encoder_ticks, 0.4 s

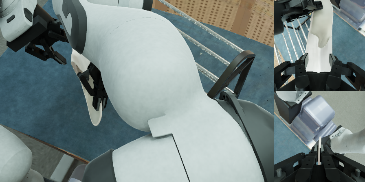R joints -10 -16 49 -128 29 88 117, 213 73 313, -54 -2 -84, -61 69 38, 5. L joints -10 -62 18 -164 -15 114 102, 292 193 358, 19 -49 -85, -56 65 -50, 47. Camera -159 -184 1013, 52 22 -83, 39 -92 0
1934,1867,2610,591,2383,3046,3380,5,1937,1341,2253,178,1875,3349,3214,47

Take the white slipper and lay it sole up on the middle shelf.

1948,1795,2633,553,2321,3089,3414,0,1971,1346,2315,218,1876,3296,3211,46
